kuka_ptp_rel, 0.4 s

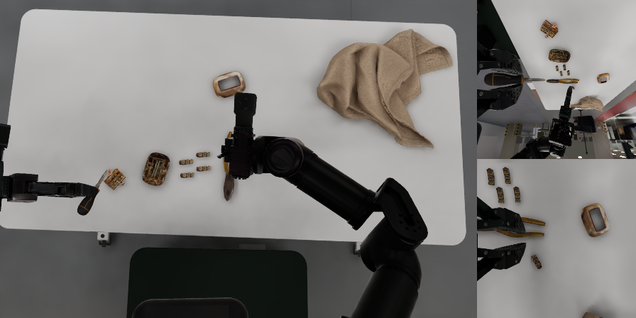R joints -54 -31 69 -92 -126 30 -79, 458 -73 39, 26 -1 -97, -4 -100 0, 20. L joints -90 85 -102 -96 117 66 -27, 323 259 188, 4 -84 -55, -4 -55 84, 18. Camera 180 -61 1291, 20 0 -98, 2 -100 0

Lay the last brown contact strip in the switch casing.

R: PTP_REL {A1 1.43, A2 0.27, A3 0.78, A4 -1.75, A5 -1.16, A6 -17.82, A7 -5.53}
R: GRIP(20.4)
L: PTP_REL {A1 -1.21, A2 0.60, A3 0.83, A4 -2.20, A5 1.71, A6 0.52, A7 5.70}
L: GRIP(0.0)
